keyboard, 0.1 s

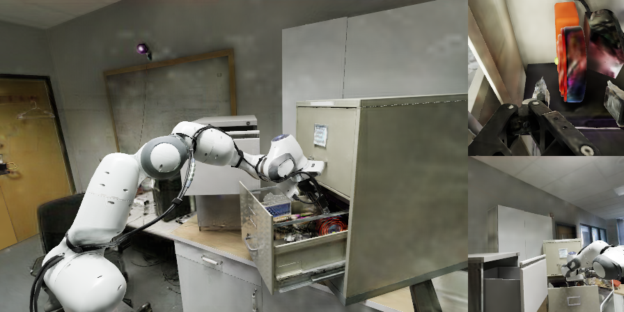R 328 431 835, 49 87 8, -17 0 99, 66. Camera 784, -1 23 97, 100 5 0

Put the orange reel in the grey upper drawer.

> d4 f9 w1 x1
